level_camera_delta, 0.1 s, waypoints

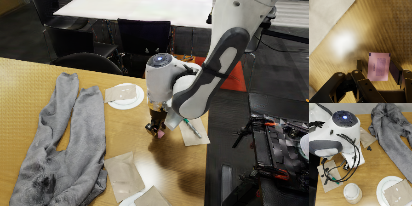R 19 630 439, 2 100 0, -63 1 -77, 50. Camera 646, 0 73 69, 100 1 0

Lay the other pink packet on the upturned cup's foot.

R492503501500501502500
